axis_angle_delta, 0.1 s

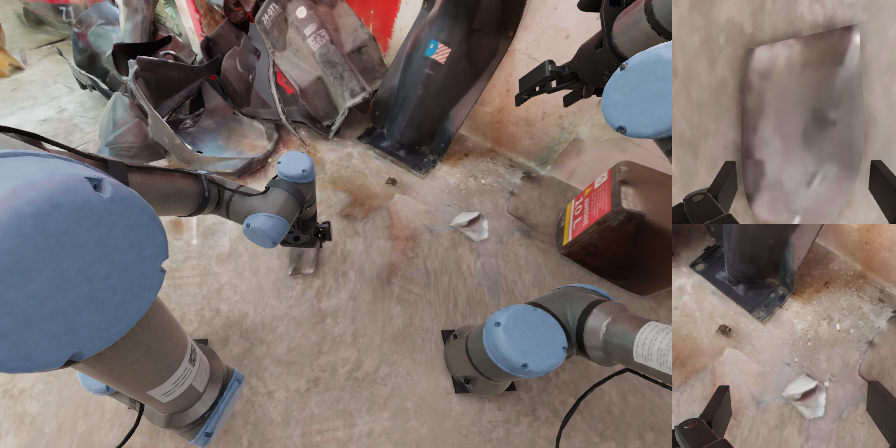R 373 -407 425, 49 1 -87, -1 -100 -2, 88. L 314 55 16, -1 0 -100, 9 100 0, 87. Camera -110 6 749, 56 -5 -83, -4 -100 3

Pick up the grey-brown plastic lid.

left position: -0.2 0.0 -0.3; rotation: 0.27 0.42 0.86 0.1
